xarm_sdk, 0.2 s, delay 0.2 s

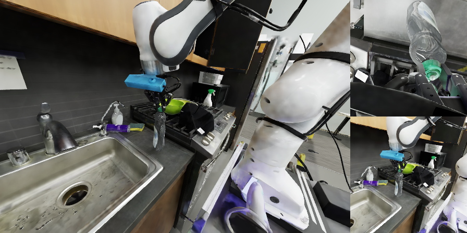R 421 92 212, 7 -34 -94, 96 28 -3, 27. Camera 73 444 382, 55 -74 -38, -77 -63 13
arm.set_servo_cartesian([421.4, 92.3, 212.3, -178.2, 20.3, 106.7])
arm.set_gripper_position(260)

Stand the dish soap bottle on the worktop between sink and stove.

arm.set_servo_cartesian([327.7, 54.8, 218.5, -179.9, 22.0, 79.1])
arm.set_gripper_position(0)
